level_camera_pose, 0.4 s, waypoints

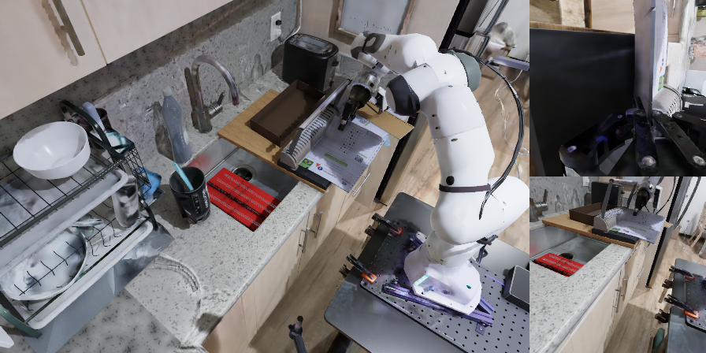R 295 842 947, -48 54 -70, -32 -84 -43, 3. Camera 1074, 0 77 64, 100 0 0
R574711487452554430468416457003

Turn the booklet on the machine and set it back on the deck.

R574710489452555432468417455000
